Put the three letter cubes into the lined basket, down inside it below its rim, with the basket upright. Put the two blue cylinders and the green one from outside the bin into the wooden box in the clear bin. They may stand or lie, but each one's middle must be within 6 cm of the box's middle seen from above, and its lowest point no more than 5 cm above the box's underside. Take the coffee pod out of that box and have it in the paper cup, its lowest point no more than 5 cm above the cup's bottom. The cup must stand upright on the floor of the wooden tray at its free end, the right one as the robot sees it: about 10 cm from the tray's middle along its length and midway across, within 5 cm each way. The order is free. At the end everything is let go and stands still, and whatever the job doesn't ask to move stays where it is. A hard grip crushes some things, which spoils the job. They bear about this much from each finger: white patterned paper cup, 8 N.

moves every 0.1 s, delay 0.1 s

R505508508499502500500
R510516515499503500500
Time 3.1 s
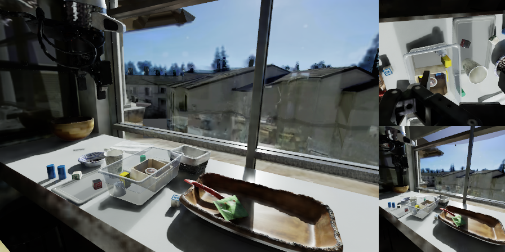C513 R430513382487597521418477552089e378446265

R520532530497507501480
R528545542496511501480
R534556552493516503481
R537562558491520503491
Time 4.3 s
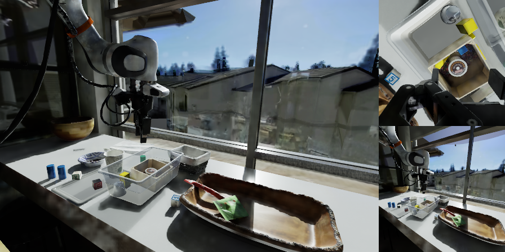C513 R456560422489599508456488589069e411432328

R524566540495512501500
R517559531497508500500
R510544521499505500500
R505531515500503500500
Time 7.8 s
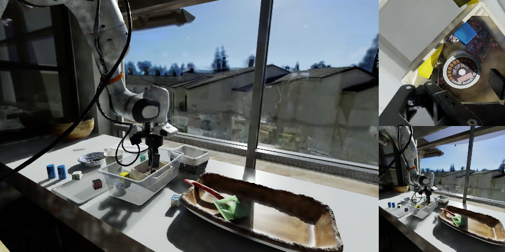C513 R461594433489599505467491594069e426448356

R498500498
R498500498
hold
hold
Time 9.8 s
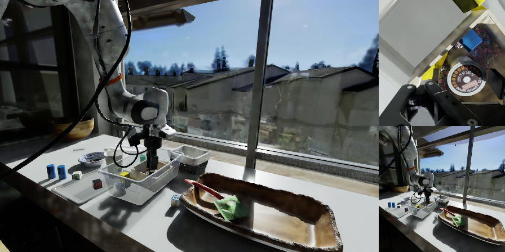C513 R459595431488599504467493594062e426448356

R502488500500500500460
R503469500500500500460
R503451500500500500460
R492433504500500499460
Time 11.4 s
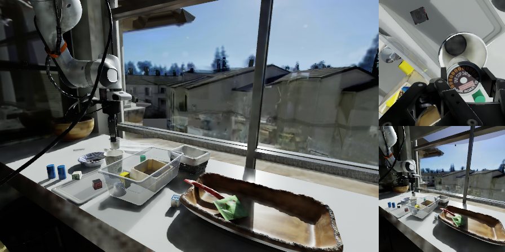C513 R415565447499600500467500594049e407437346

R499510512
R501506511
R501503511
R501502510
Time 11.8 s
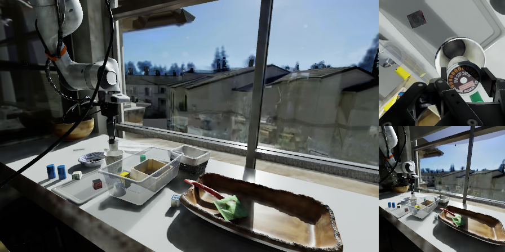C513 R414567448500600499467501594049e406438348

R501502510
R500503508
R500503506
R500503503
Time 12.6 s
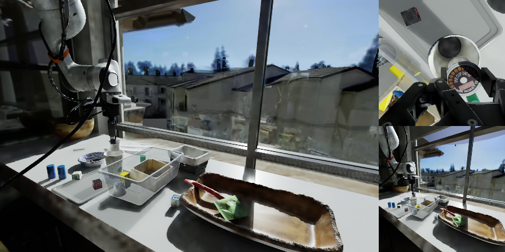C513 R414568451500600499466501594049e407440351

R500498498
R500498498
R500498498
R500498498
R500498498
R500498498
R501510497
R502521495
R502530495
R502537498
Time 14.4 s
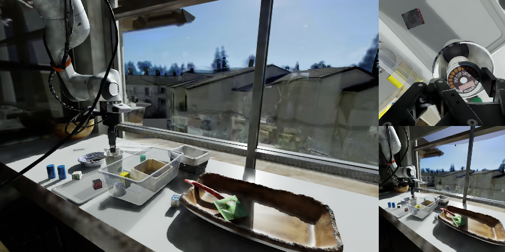C513 R414578449500600498466502594049e408442354

R502505501
R501503501
hold
hold
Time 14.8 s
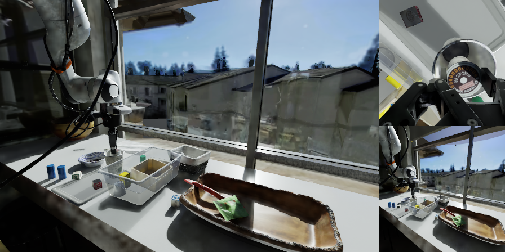C513 R415579449500600499466501594049e408442355

hold
hold
R499499501500500500514
R500499501500500500507
R500499501500500500507
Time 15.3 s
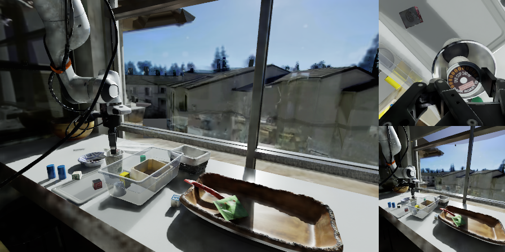C513 R415579449500600499466501594051e408442355

hold
hold
hold
hold
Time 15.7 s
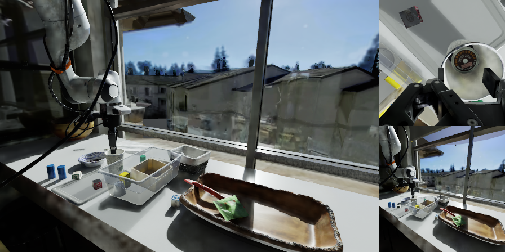C513 R415579449500600499466501594055e408442355

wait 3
R499487497
R498474495
R491464492502500493500
R483458487504500485500
R478473485507500475534
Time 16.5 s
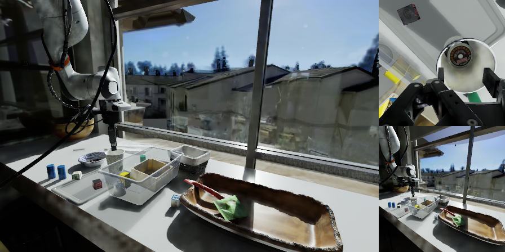C513 R414573451506600503466499594055e406440352

R479486482507500477534
R482503482508501474532
R490508486508501480523
R494519489510501476514
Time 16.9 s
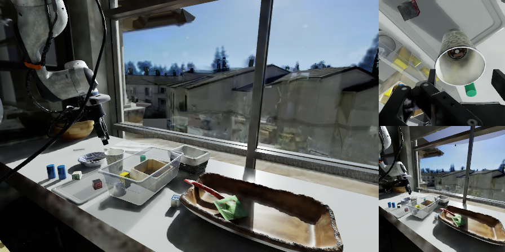C513 R408569449529595510466501594080e401438348

R494527491511500472505
R496532492507500478500
R495533494503501487500
R500523497501501495500
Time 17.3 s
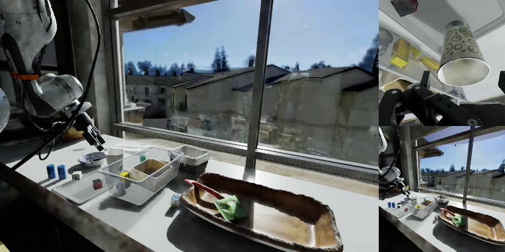C513 R405576446551584519465499594089e396439351

R506511501
R507503503
R504500502
R502500501
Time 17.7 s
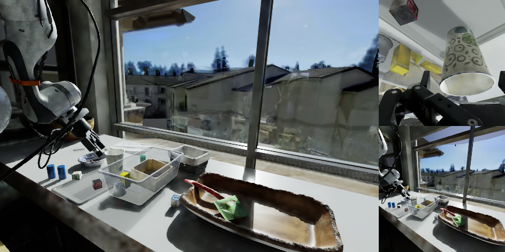C513 R405580446554582520467499594089e394442354

hold
R501502499
R501502499
R501502499
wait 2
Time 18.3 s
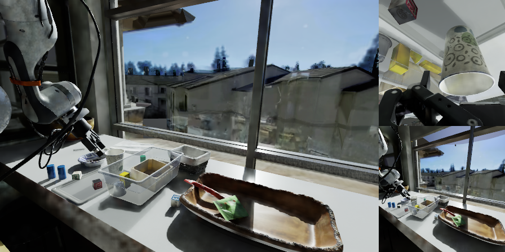C513 R405580446554582520466500594089e394442355

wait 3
R502510504
R503520508
R505531512
R506539514
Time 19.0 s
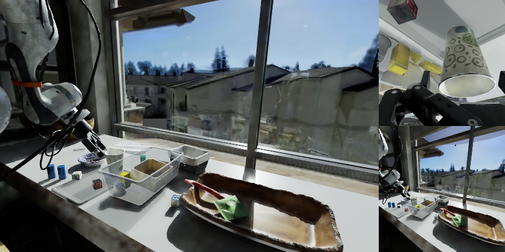C513 R407583447555581519466501594089e394444357

R510537515
R513533516
R514522514
R512513511
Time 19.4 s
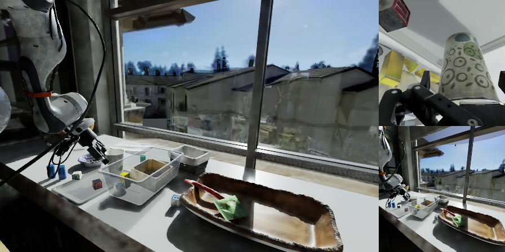C513 R411592450556581518466502594089e394449364

R510507509
R508504507
R504502505
R501502504
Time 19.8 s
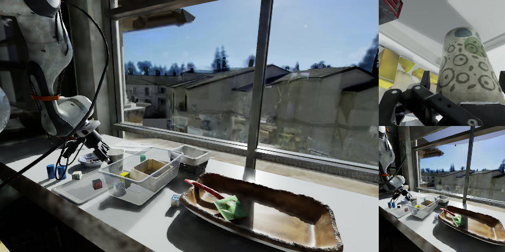C513 R415593452556581518467501594089e395451366

R498503503
R497503502
R497503502
R497503502
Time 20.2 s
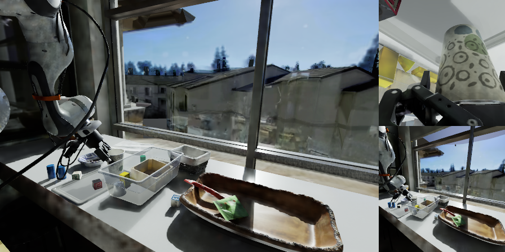C513 R415593452556581519467501594089e395451366

R498502501
hold
hold
hold
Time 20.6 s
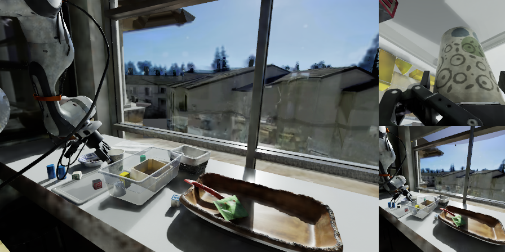C513 R414594453554582519466500594089e395451366

hold
hold
R500500499499500500492
R500500499499500500492
R500500499499500500493
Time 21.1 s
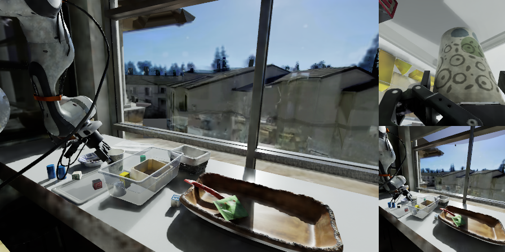C513 R414594453554582520466500594081e395451366

hold
hold
hold
hold
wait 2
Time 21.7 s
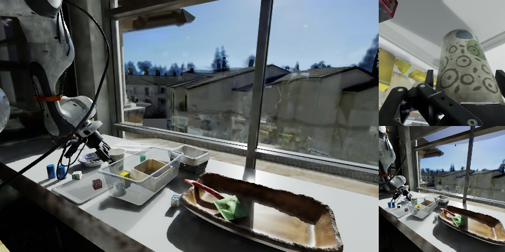C513 R414594453554582520466500594081e395451366

hold
R499494497
R499488495
R499478495
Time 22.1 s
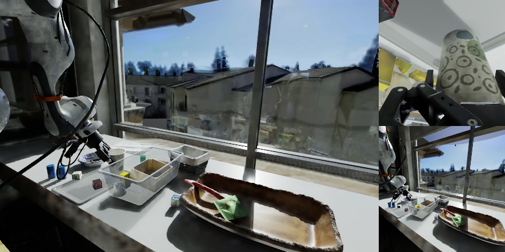C513 R414594452554582519466501594081e395450366

R500468495
R500464496
R501463497
R501472495
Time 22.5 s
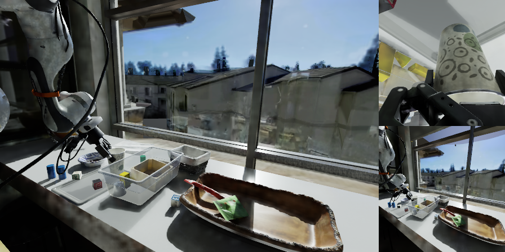C513 R414587454553583519466500594081e396448363

R501481494
R501489492
R501493492
R501494493
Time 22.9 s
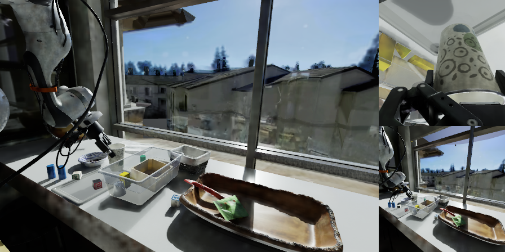C513 R414584454553583520465500594081e396446361

R501493493
R500493495
R500494496
R500496498
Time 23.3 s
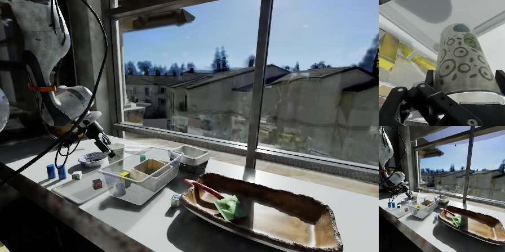C513 R414583453554582519466501594081e396446360

R501498499
hold
hold
hold
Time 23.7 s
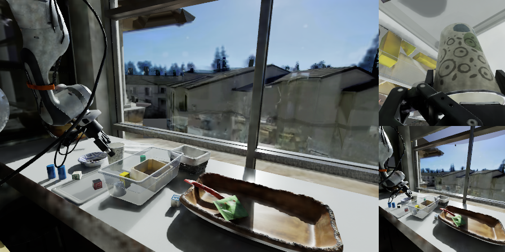C513 R414582452554582519466500594081e396445359

R499502501
R499502501
R499502501
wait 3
R499491499
R499481497
R500462497
R501445497
R508428493
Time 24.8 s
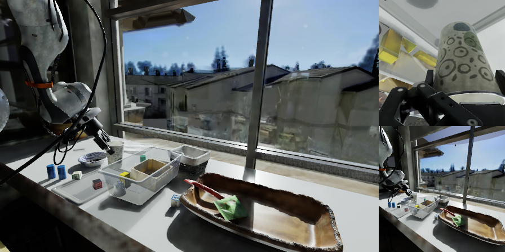C513 R414578452554582518466501594081e397443356

R516418487
R534425476
R550436467
R565461461
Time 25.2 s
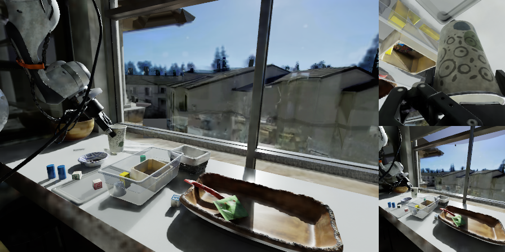C513 R419558451554582519466501594081e399436344

R573480458500501500500
R575496459
R574504461
R573506462502499501500
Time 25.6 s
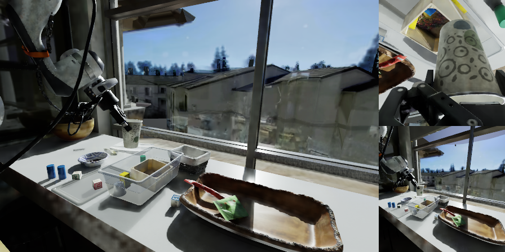C513 R441551440555582516469503595081e404431331

R573506462
R572504463503499500500
R572504464503499500500
R571504464503499500500
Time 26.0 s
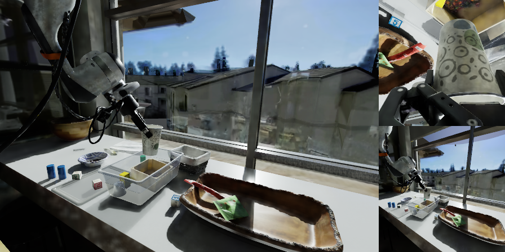C513 R467554427555582515471502596081e409431327

R571504465
R572505466
R573506467
R574509467501499500500
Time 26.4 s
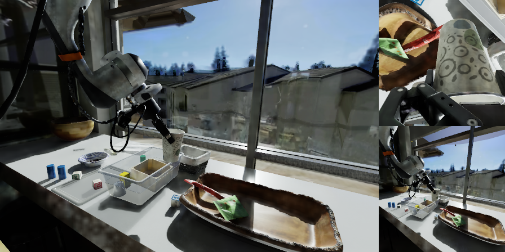C513 R487555416555582515472501596081e413431325

R576510469
R578510472
R580510473
R582511473501498499500
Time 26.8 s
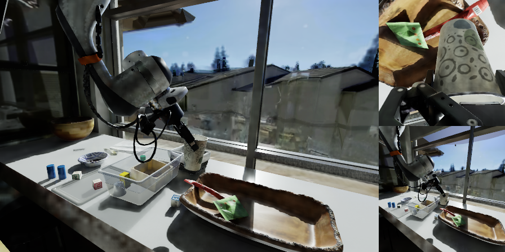C513 R508556404554583514473501596081e418433327

R582512473
R583512473501499499500
R583512473
R583512474500499499500
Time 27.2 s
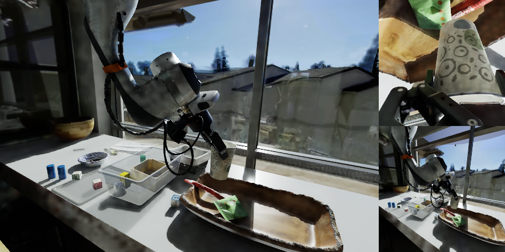C513 R530559392554583514474500597081e427437332

R583512475
R582514475
R583516475502499498500
R580524478502499498500
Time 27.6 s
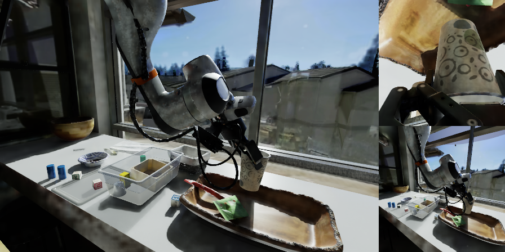C513 R555562380554583512475502597081e442444331

R576532482502499498500
R561541491502498498500
R548547497502498498500
R531545504502498498500
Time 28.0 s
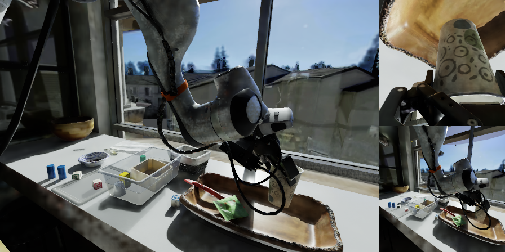C513 R571569372554583512476502597081e453452329

R521540509502498498500
R514529509502498498500
R512520507
R510514505
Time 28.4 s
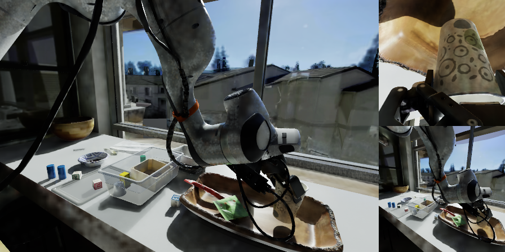C513 R575581373553584514475500597081e461460330

R509511505
R508510504
R506510505
R505510504
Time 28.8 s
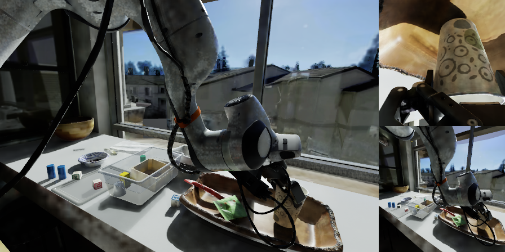C513 R576585373553583514475500597081e463463331

R504510504
R505507504
R505505504
R505504504
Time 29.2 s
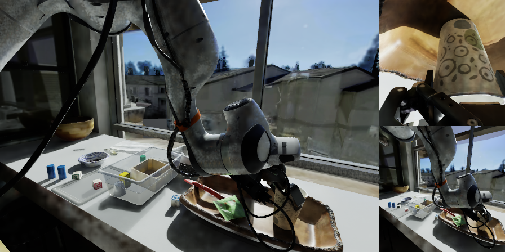C513 R575586372554583514474500597081e463464332

R505504504
R505504504
R504504504
R503503504
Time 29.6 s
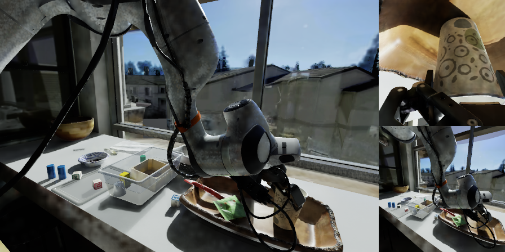C513 R576586373555582515474500596081e463465333

R502503503
R500503501
R499503500
R498502499
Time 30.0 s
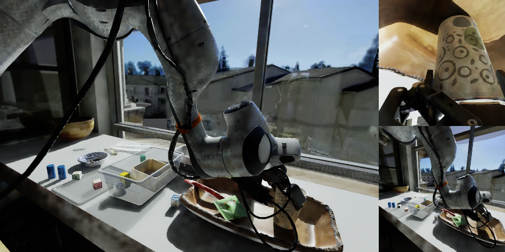C513 R577587374555582515474500596081e464465334

hold
R500497500
R501496500
R501496500
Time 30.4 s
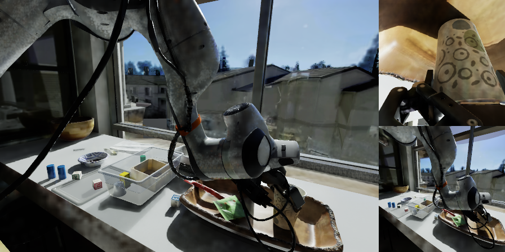C513 R577588374555582515474500597081e464466334

R500496500
R500497499
R499497499
R499498499
R499498499500500500508
R499498499500500500508
R499498499500500500507
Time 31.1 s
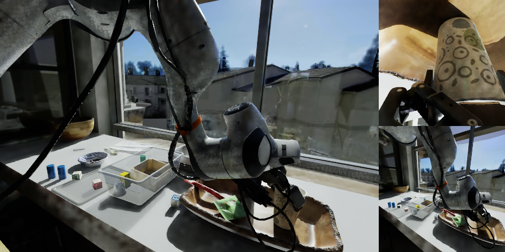C513 R577587374555582515474500597086e464466334

R499498499
R499499499
R498499499
R498500499
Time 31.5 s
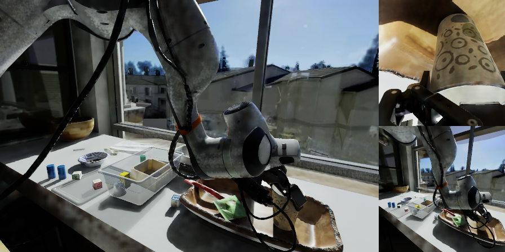C513 R577587374555582515474500597089e464466334

R498500499
R498501499
R498501499
R492500496
R487500493
R476497491
R466494490
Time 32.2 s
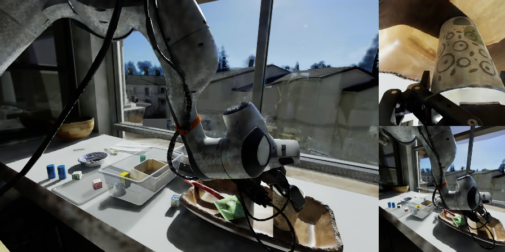C513 R576587372555582515474500597089e463465334

R461479491
R459465492
R464455493
R468450493
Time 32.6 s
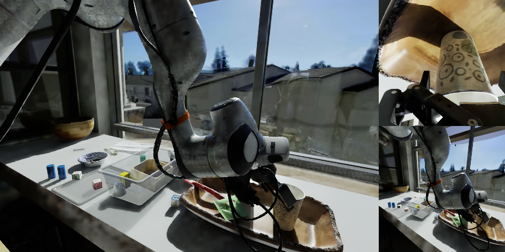C513 R567583370555582515474500597089e457459336

R474458493
R479469493
R483471496497500502500
R487470498497499502500
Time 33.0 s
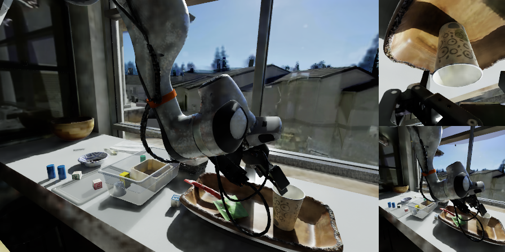C513 R561569368556581516476498597089e448448331

R474466508497500503469
R459463515497501504469
R441476524497505508471
R427489531498510511481
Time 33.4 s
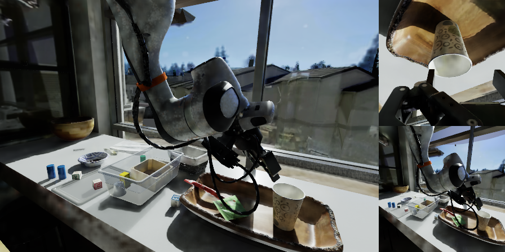C513 R555562371555583515477498597073e441442329

R419503533499514515491
R418512532499517516500
R420516529499519518500
R421517529499520518500
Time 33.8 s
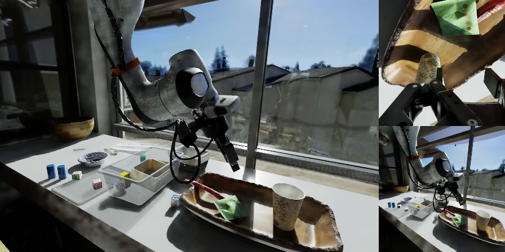C513 R529563383542591506492497600058e428436329

R421517531500520519500
R421517533500520519500
R425526532500519518500
R429534531500518517500
